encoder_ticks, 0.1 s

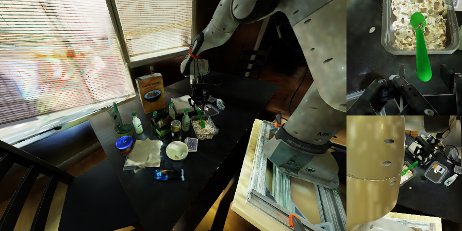R joints -8 41 -17 -106 26 107 9, 457 -133 86, -40 46 -79, 75 66 0, 55. Camera 201 494 551, 49 -62 -61, -81 -59 -5
1952,2516,1858,845,2340,3267,2153,55

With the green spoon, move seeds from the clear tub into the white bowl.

1955,2447,1841,852,2311,3196,2189,88
